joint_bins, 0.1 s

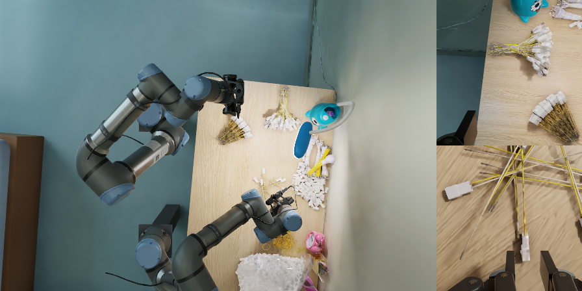R joints -61 -118 -99 -55 96 -101, 583 -108 54, -6 8 -99, 78 62 0, 23. L joints -46 -54 -110 -85 70 40, 377 357 433, 49 -2 -87, -1 -100 1, 87. Camera 295 218 1995, 0 -3 -100, 100 1 0

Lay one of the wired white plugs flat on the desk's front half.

127 126 128 129 131 125 68 128 128 128 128 128 128 255
